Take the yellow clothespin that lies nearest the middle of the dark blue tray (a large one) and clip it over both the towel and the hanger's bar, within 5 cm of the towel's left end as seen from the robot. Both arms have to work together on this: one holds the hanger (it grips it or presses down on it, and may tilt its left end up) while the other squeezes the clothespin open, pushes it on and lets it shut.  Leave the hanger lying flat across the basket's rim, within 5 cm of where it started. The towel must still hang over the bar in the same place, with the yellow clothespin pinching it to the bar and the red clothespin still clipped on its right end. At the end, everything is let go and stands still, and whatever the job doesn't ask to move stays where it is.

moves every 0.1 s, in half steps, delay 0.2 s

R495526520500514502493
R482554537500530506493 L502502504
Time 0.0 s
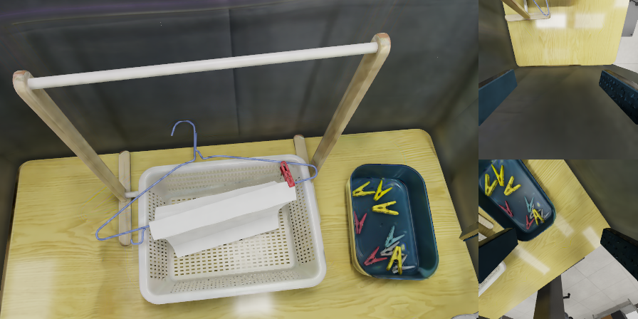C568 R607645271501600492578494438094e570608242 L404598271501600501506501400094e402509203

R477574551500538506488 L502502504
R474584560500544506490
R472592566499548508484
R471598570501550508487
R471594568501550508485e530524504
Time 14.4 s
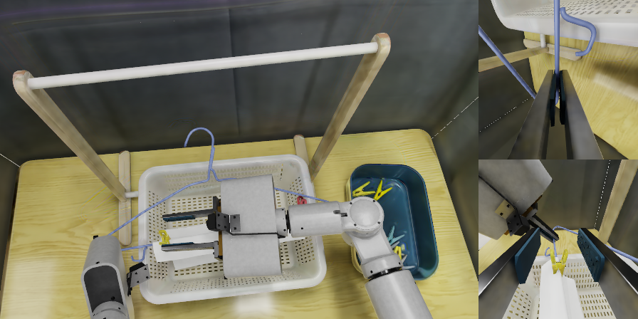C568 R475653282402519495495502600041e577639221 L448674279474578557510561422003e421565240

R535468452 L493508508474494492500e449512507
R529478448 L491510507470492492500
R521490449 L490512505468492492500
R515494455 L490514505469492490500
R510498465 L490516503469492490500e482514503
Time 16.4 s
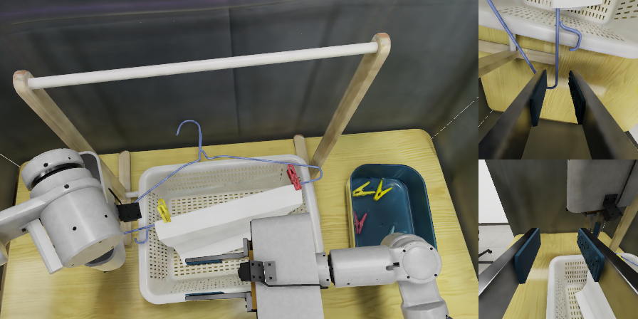C568 R486643263402519495495502600041e586652207 L449668285490599500530503405024e412564241

L487510485492502501500
L487508485492502501500
L487508485494502502500
L487510485494502502500
L493506490
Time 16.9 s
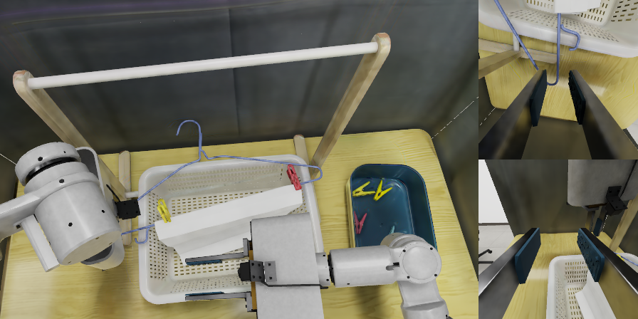C568 R486643263402519495495502600041e586652207 L449667285490599499530503405024e413562241

L496502496
L496502498
L498502498
hold
hold
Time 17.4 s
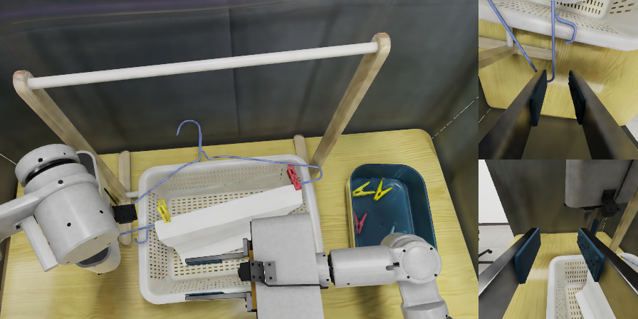C568 R486643263402519495495502600041e586652207 L448667284489599497530501404024e412563241

hold
hold
hold
hold
hold
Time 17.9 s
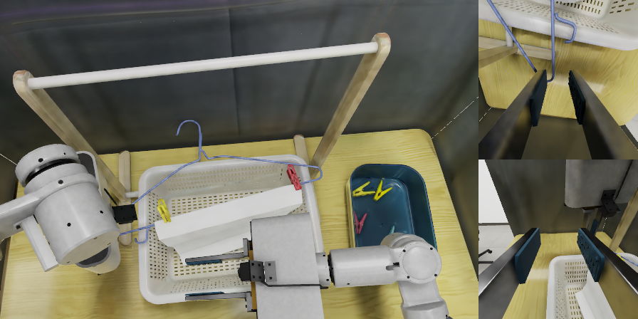C568 R486643263402519495495502600041e586652207 L448667284489599497530501404024e412563241

hold
hold
hold
hold
hold
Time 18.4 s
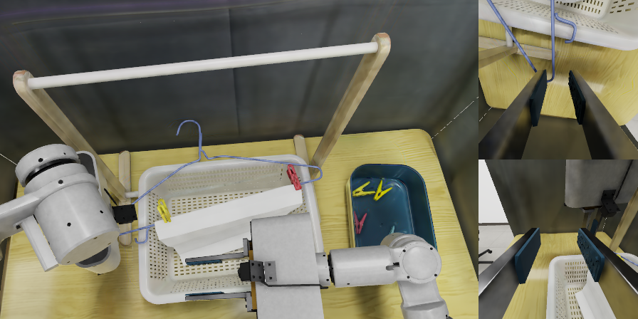C568 R486643263402519495495502600041e586652207 L448668284489599497530501404024e412563241

hold
hold
hold
hold
hold
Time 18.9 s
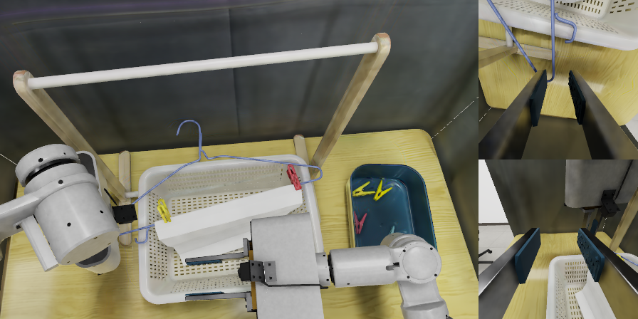C568 R486643263402519495495502600041e586652207 L448668284489599497530501404024e412563241

done
